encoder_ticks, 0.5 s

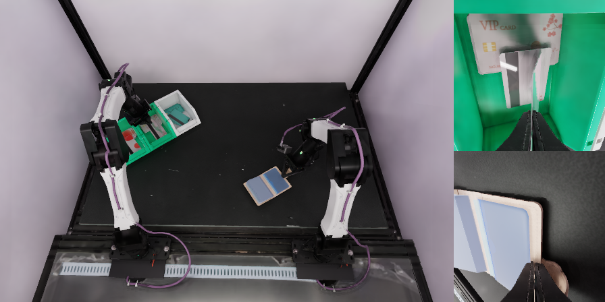R joints 3 118 73 -64 -31 -33, 283 -205 16, -31 49 -82, 41 -71 -58, 0. L joints 10 134 121 -69 16 -27, 485 340 82, 16 -25 -95, 56 -77 30, 1. Camera -171 -12 956, 51 3 -86, 2 -100 -2
2086,3396,2880,1319,1700,1675,0,2161,3573,3420,1257,2227,1742,1

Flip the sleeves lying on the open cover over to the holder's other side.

2085,3407,2859,1336,1679,1665,0,2162,3574,3403,1272,2225,1748,0
